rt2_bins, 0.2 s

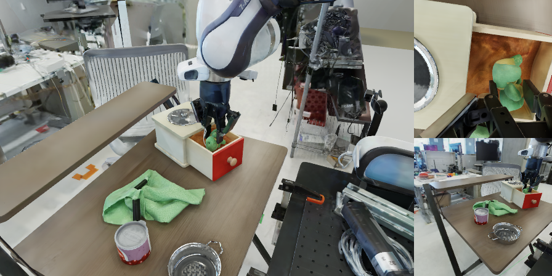R 569 -132 107, 0 1 -100, -98 18 0, 36. Camera 290 433 528, 39 -73 -56, -88 -47 0

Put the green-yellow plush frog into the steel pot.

0 128 128 128 127 128 128 255
